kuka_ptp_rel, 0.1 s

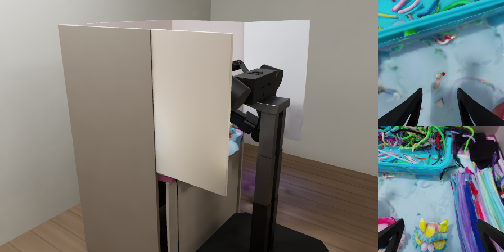R joints -12 15 21 -116 -5 -25 76, 440 -186 134, 74 0 -67, 0 -100 0, 98. L joints 28 -4 -30 83 16 8 -74, 518 46 47, 47 -20 -86, -38 -92 0, 48. Camera -660 1460 798, 55 -76 -34, -81 -58 0

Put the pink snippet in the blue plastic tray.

R: GRIP(100.0)
L: PTP_REL {A1 -0.14, A2 0.02, A3 -0.08, A4 0.16, A5 0.03, A6 -0.07, A7 0.13}
L: GRIP(47.4)
